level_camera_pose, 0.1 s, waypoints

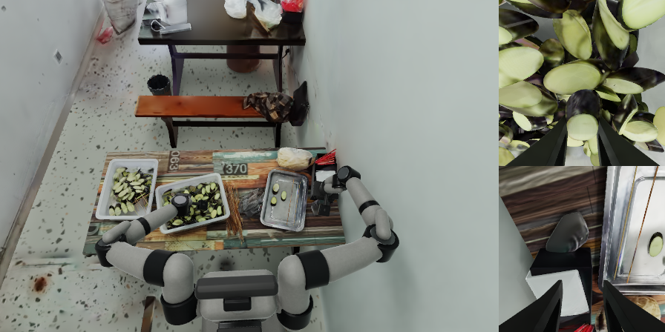R 325 1126 506, 1 100 9, -98 0 20, 35. L -295 1231 480, -18 98 0, -1 0 -100, 24. Camera 1310, 1 86 51, 100 -1 0
R581781377501600509402500520035 L426808370482598500499500400024

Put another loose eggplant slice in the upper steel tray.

R581782376501600508402500520035 L427808370482598501499501400016
